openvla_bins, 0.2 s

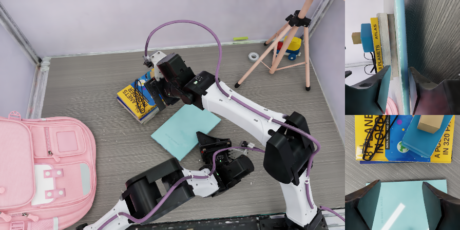R -27 -65 874, -44 -12 89, 74 -60 29, 64. L 100 77 925, -15 -73 67, 17 65 74, 25. Camera 897, -2 -46 -89

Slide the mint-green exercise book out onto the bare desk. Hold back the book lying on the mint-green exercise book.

128 128 128 128 128 128 185 129 131 130 119 134 124 82
